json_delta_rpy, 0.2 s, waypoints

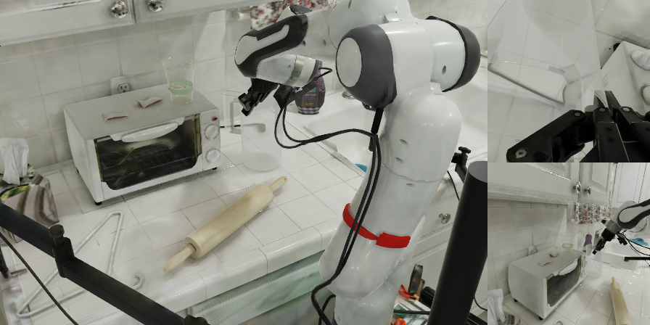R 554 -219 191, 50 2 -87, -11 99 -4, 5. Camera -347 642 823, 61 -58 -54, -69 -73 0

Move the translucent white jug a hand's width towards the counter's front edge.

{"arm": {"position": {"x": -1.2, "y": -1.5, "z": 12.6}, "rotation": {"roll": -0.6, "pitch": -0.3, "yaw": 0.4}, "grip": 0.00}}
